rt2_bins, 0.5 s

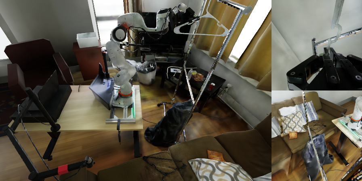R 510 39 1111, 43 -89 14, 38 4 -92, 6. Camera 67 -930 1342, 2 74 -67, 100 -3 0

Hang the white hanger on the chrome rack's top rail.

0 128 128 129 127 126 129 255
